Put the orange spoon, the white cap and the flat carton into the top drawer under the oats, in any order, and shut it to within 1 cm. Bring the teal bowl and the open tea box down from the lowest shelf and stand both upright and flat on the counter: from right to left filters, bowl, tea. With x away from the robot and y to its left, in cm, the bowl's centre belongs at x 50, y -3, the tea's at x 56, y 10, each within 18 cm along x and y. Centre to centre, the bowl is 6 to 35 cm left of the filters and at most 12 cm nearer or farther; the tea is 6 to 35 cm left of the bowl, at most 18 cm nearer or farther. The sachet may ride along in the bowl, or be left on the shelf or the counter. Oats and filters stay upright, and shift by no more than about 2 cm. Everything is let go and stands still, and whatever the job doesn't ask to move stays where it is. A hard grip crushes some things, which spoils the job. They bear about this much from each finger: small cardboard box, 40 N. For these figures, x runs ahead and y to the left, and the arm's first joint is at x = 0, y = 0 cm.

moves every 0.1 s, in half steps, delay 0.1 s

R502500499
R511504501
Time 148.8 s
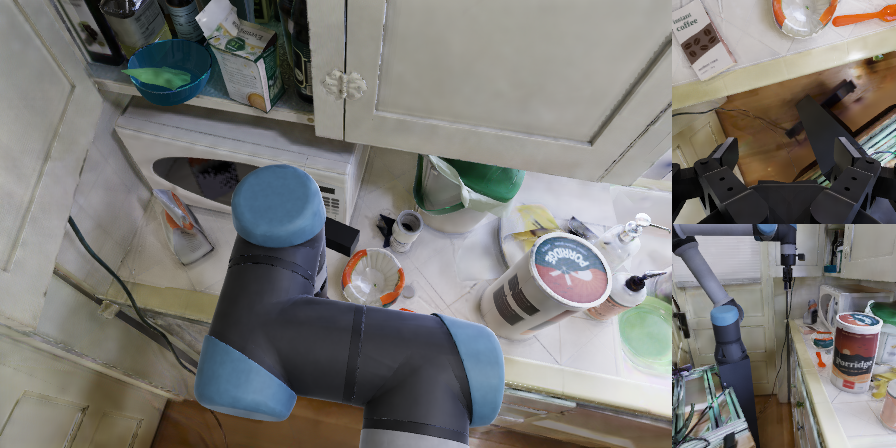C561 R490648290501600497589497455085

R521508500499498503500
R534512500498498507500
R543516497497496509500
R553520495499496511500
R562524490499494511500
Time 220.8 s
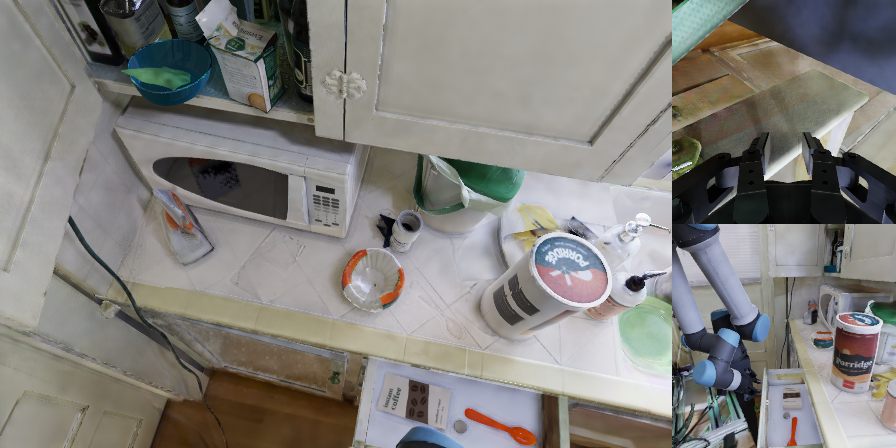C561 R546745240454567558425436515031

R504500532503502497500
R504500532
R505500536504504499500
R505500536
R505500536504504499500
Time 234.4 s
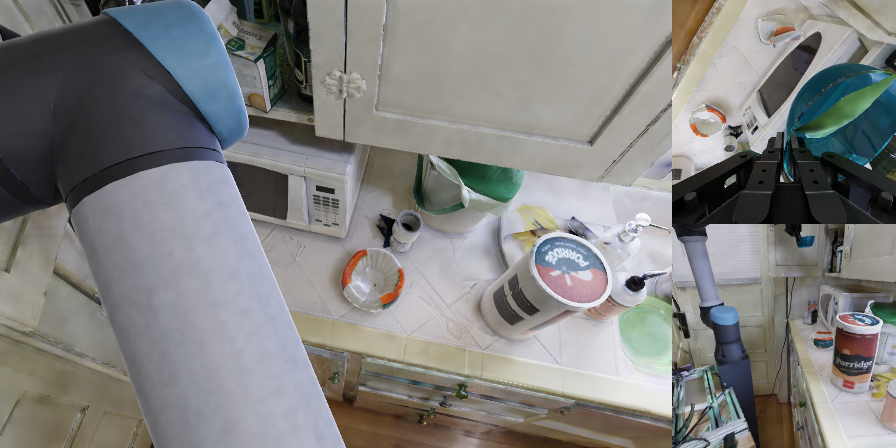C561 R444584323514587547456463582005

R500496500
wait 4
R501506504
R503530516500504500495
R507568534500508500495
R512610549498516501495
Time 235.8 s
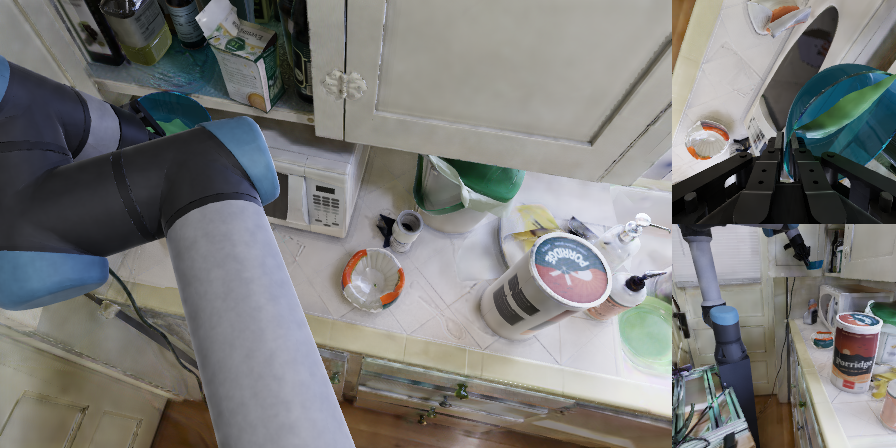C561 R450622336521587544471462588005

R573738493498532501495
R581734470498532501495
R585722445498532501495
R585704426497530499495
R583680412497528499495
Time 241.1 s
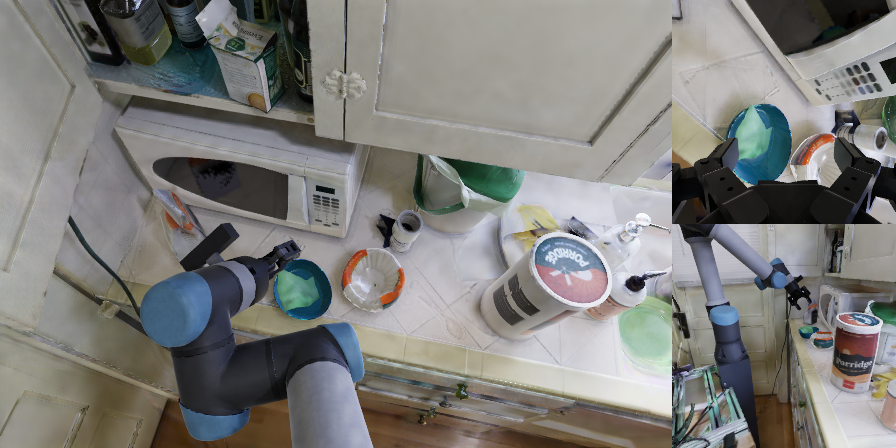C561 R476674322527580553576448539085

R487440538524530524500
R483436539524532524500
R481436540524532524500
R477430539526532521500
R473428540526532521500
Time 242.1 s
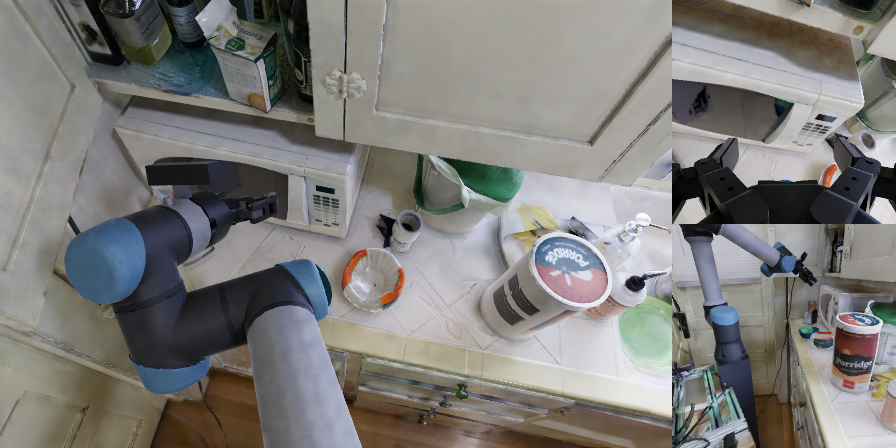C561 R467643340532566568595475480085

R470426543524530524500
R473420553524528522500
R476412562523528520500
R490410581515520514500
R502414592509512510500
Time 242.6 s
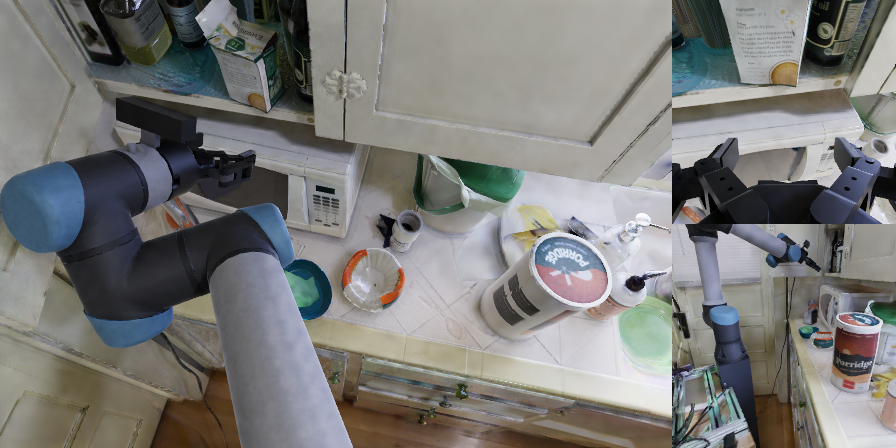C561 R461624352538558572590496456085

R514428588
R512440576
R508470544
R504490520
R501506502
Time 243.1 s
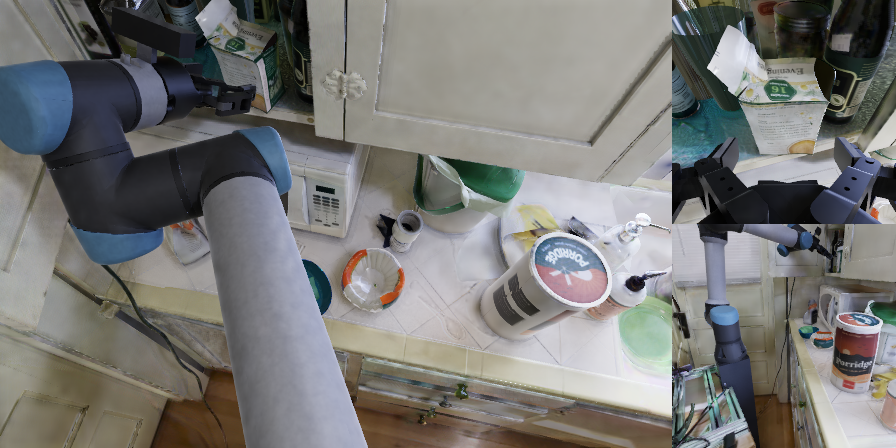C561 R463610367538557573588500453085

R501504502
R501504502
R501504502
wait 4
R503508510500504500500
R508514518500506500500
R512520525500508500500
R512518525500508500500
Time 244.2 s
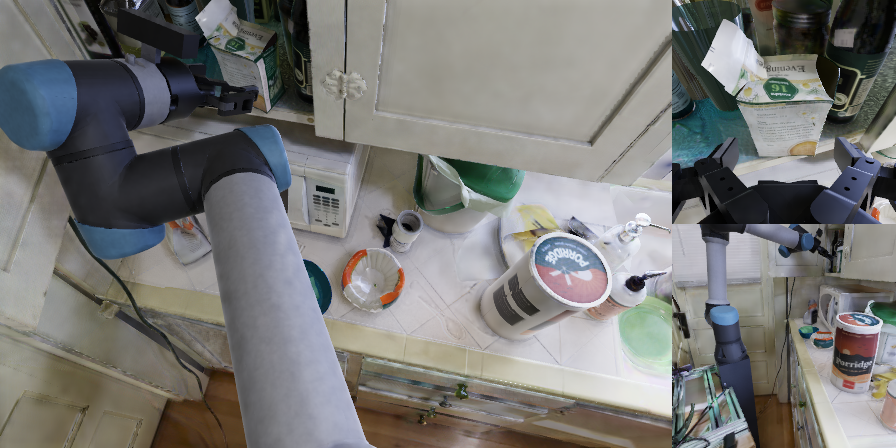C561 R464612369540557571587500451085

R507512517500506500500
R509510516
R512512517
R516516524
R514518525
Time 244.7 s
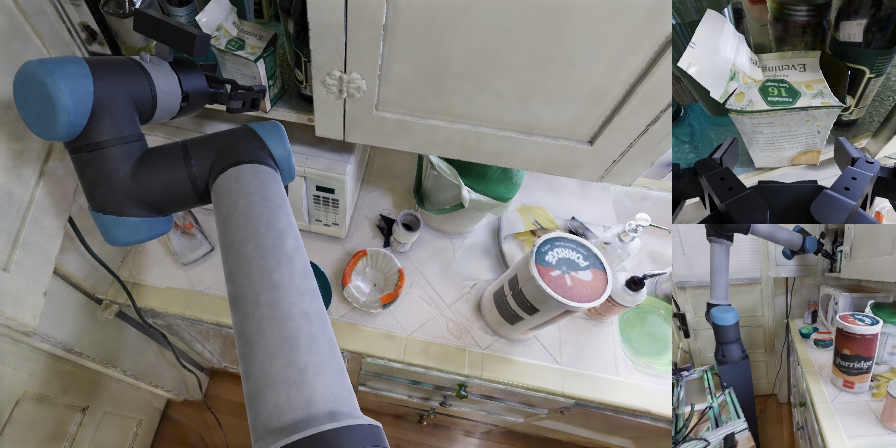C561 R466616374542558570586500449085

R509512516
R506506511
R504500505
R502500506
hold
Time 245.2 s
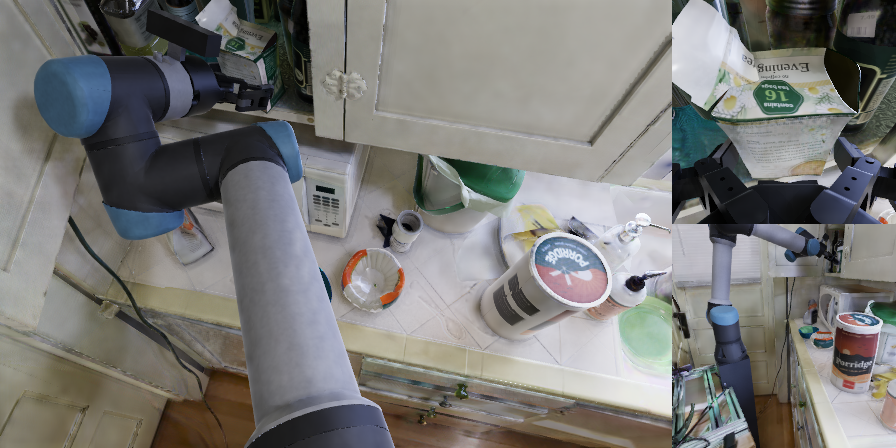C561 R468618377542558570586500449085

hold
hold
R500498500500502500460
R500498500500502500460
R500500500500502500460
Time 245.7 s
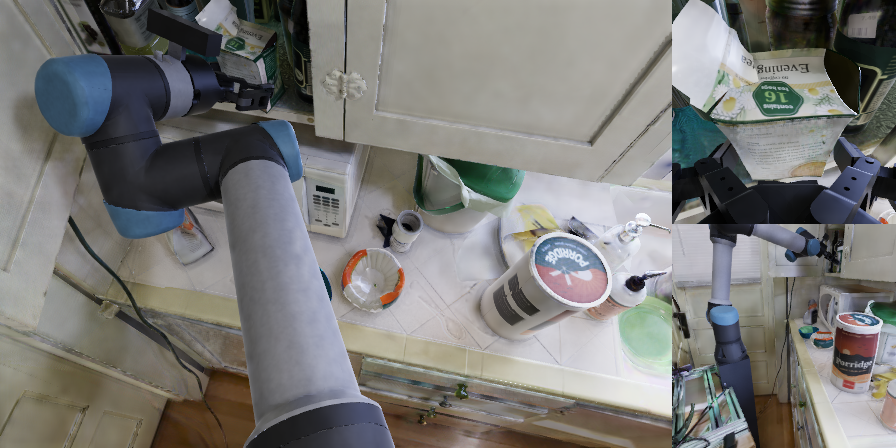C561 R468618377543558570586500448079

R500502500500500500460
R500502500500500500460
R500502500500500500460
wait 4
R493478483500496500490
R483456468500492500490
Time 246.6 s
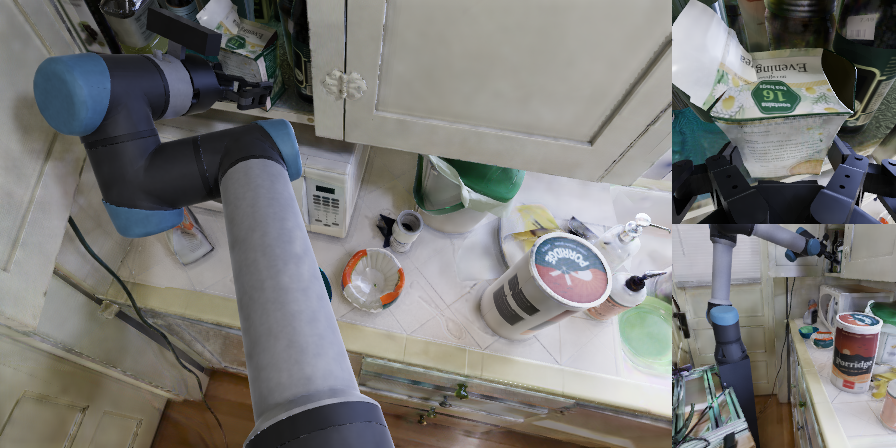C561 R468618377543557570585500448073

R474432433500484500490
R469426409500478500490
R480420387500472500490
R492420385502470499490
R503428398502472499490
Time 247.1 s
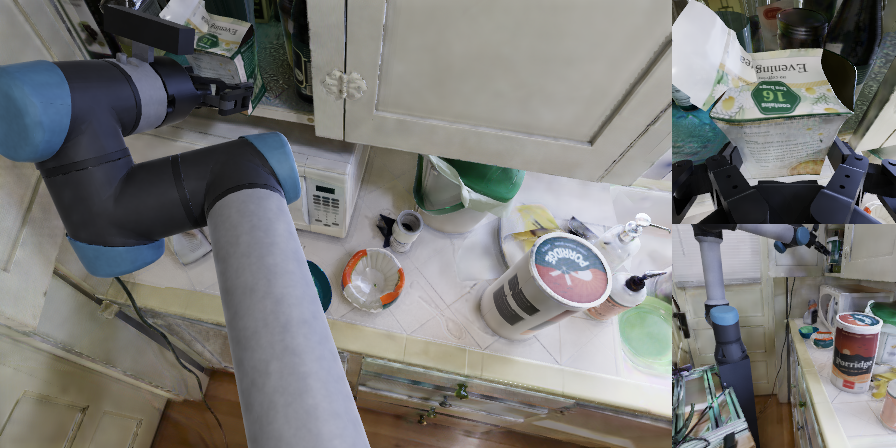C561 R463604360532558575592500461073

R503438413502476499490
R503462451500486500490
R503482476
R502496499
R502494499
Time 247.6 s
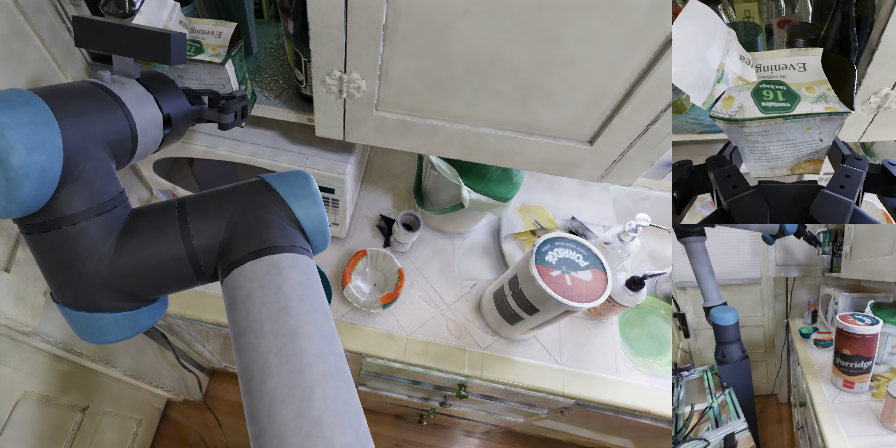C561 R463596347522558579596499473073

R502494499
R501494497
R501494497
R502496499
R500498500
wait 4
R499504503
R492524509
R483554520
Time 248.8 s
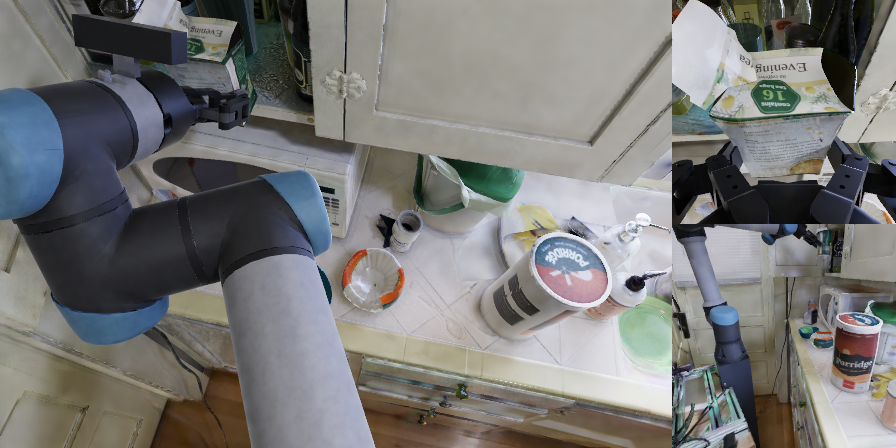C561 R463595347522557579596500473073

R472588530
R465616534
R460642534498498501490
R458662526
R459678517498496501490
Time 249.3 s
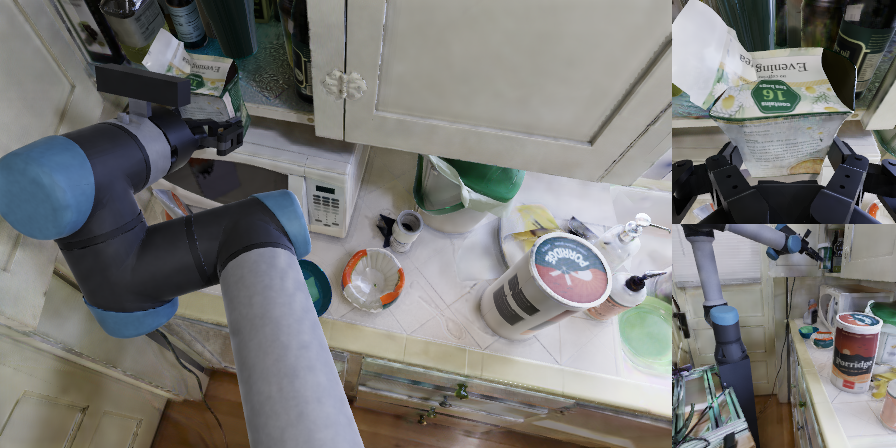C561 R457617353522557579597500474073

R459688503
R464694486499496498490
R467694471
R476688453497496499490
R483678440
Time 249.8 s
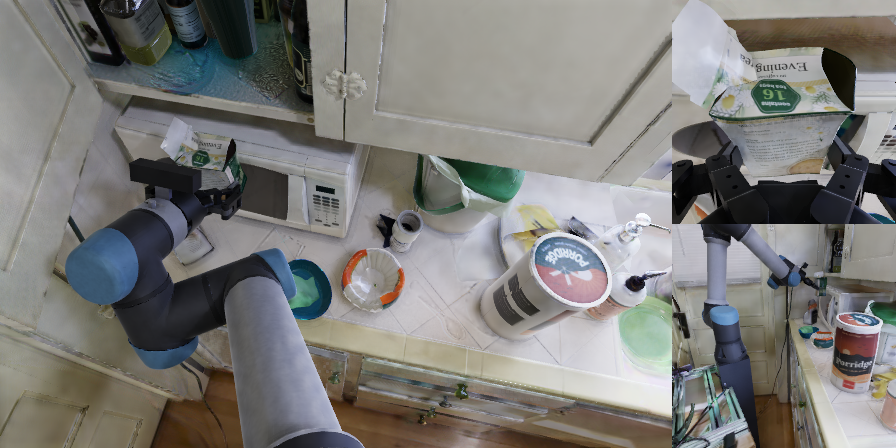C561 R449657352520557580597500476073

R492662429498496501490
R496646423
R504626421
R506608422499498498490
R511588429
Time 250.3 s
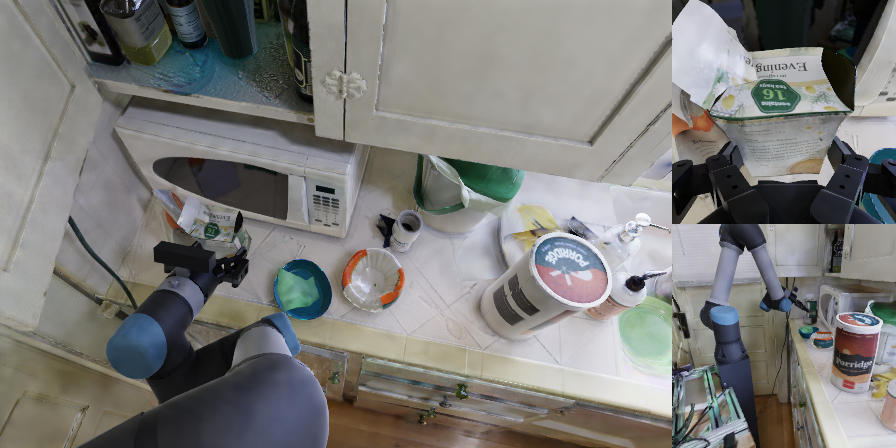C561 R448689337518557580598500478073

R509568438499496498490
R510548453
R507530468
R503516484
R500508494
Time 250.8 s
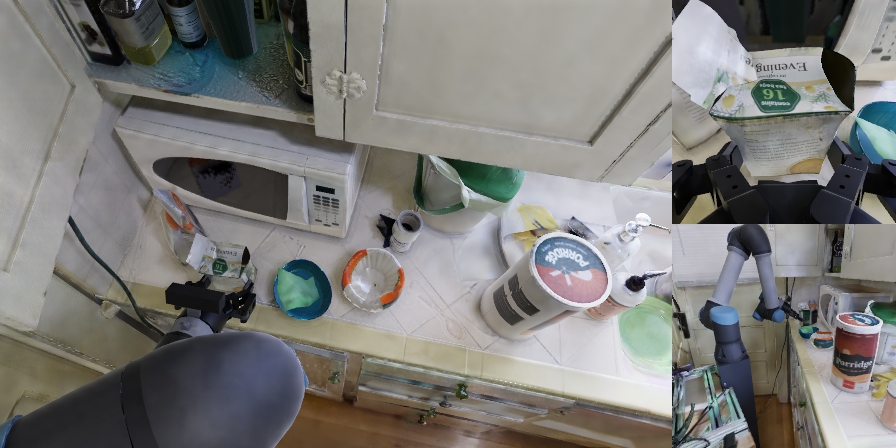C561 R450701326517557581598500480073

R501506496
R501506496
R501506496
R501504496
R501504497
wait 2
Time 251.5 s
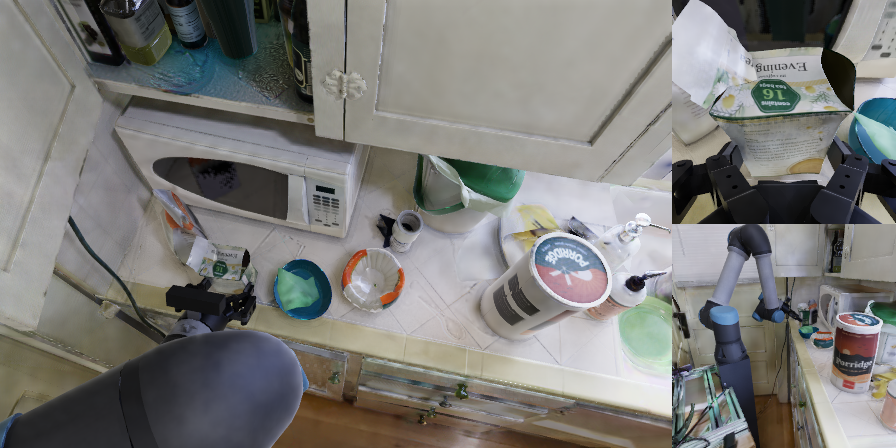C561 R450702325517557580598499480073

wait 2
R500512500
R500524500
R500534500
R498524501
R499516503
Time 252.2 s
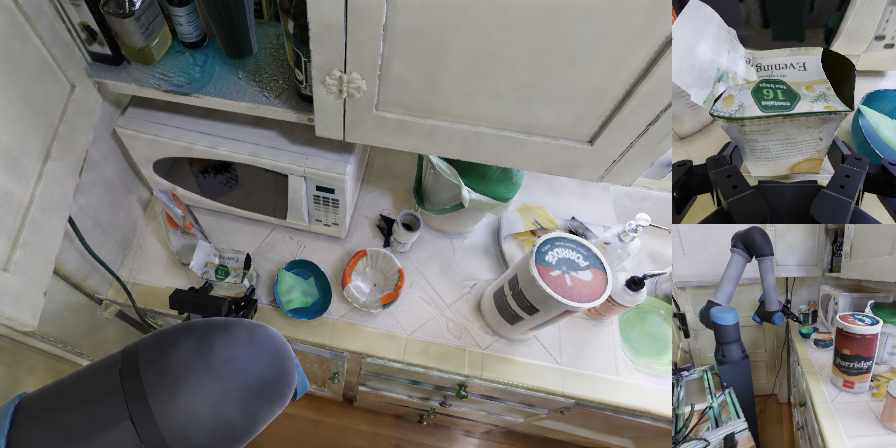C561 R450706325517557580598499480073

R499506503501500502514
R499504503501500502512
R499502503500500500512
R501500502500500500509
hold
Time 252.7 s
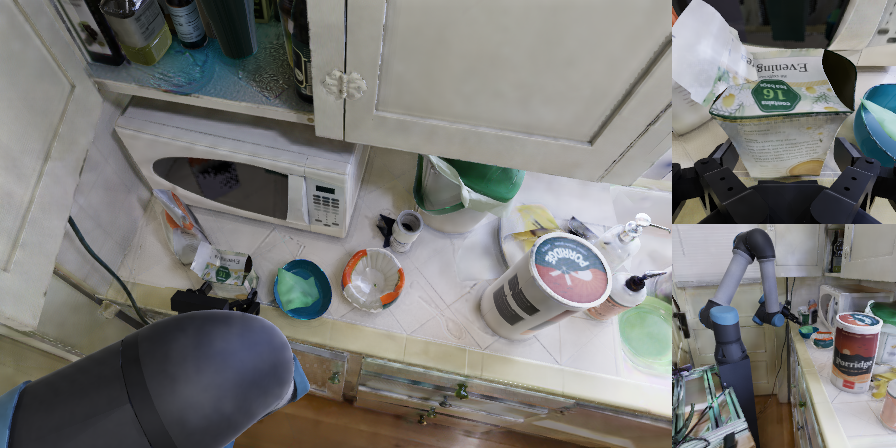C561 R450707325517557580598500480085

hold
hold
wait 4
R496486482
R492470463
R487444441
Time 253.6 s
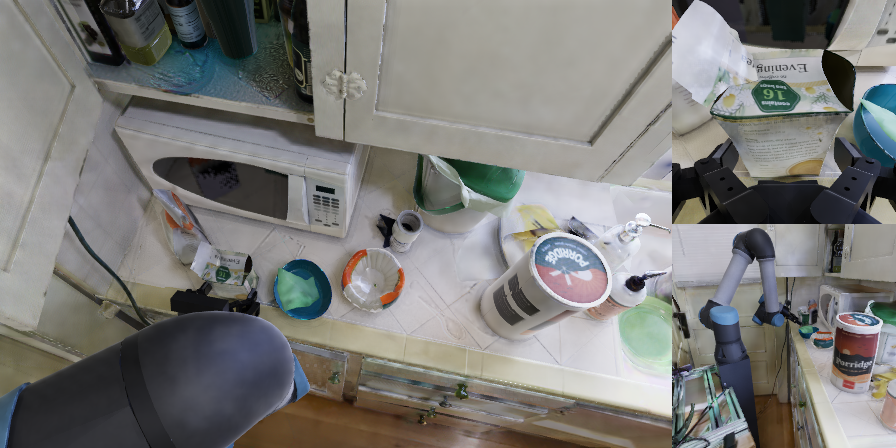C561 R449706324517557580598500480085

R486430431
R487410441
R490402455
R494408475
R496426480
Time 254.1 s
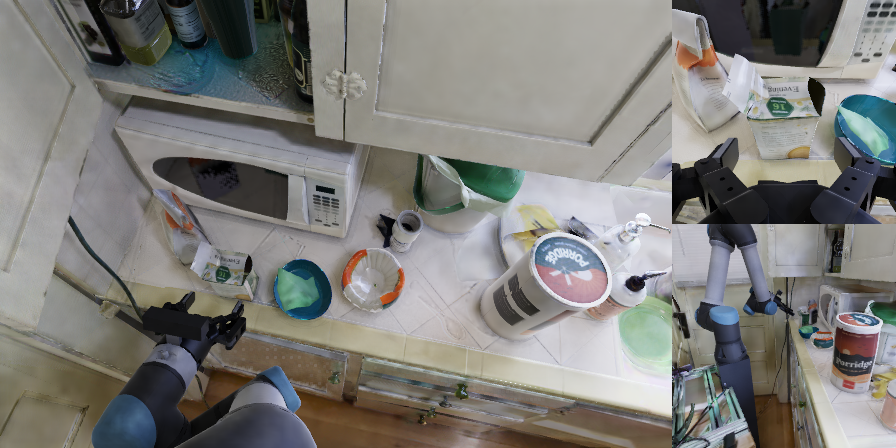C561 R447689312517557580598500480085

R499460490
R498482494
hold
hold
hold
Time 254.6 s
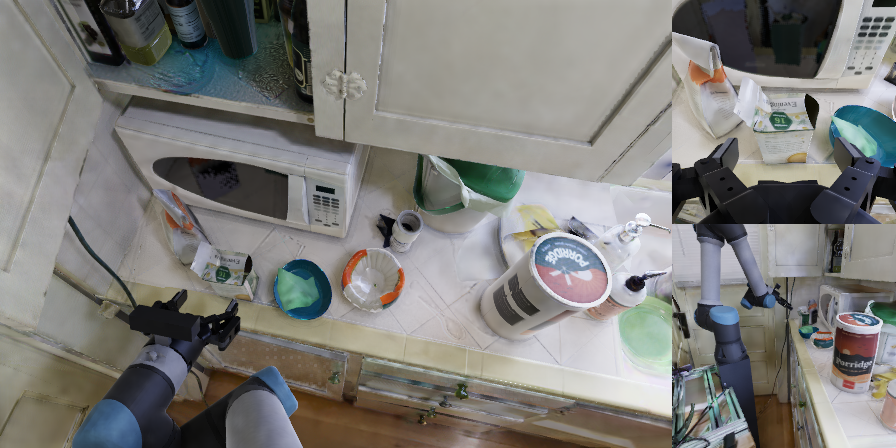C561 R446681310517557580598500480085

hold
hold
hold
hold
hold
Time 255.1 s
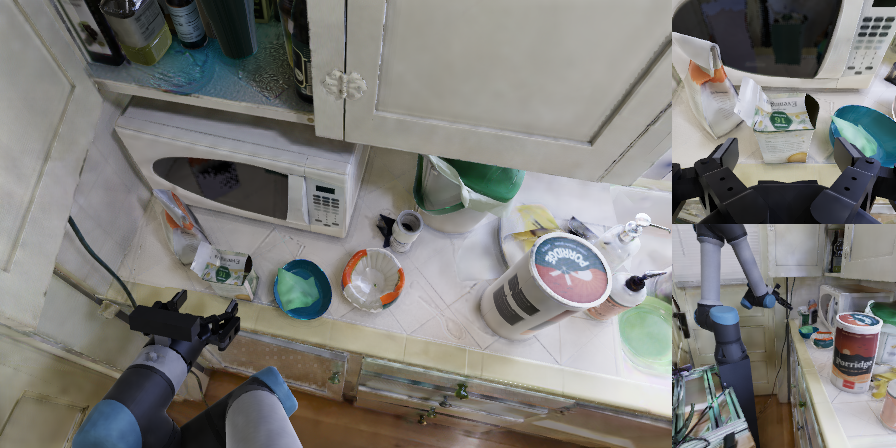C561 R446681310517557580598500480085

hold
hold
hold
hold
hold
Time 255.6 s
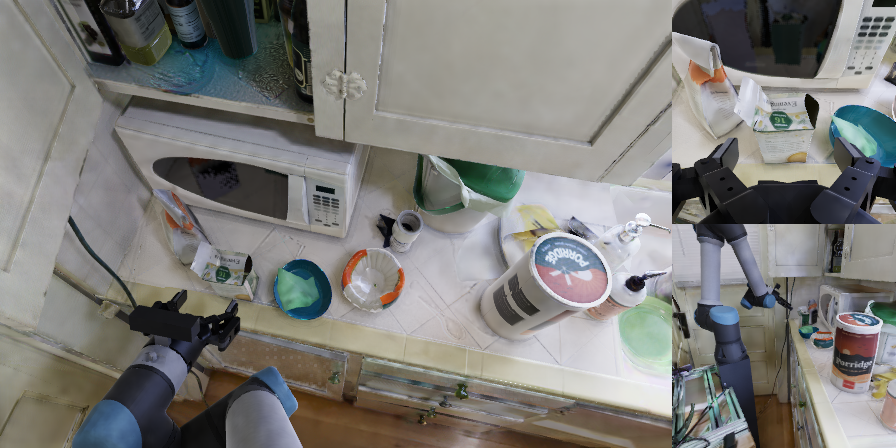C561 R446681310517557580598500480085

done
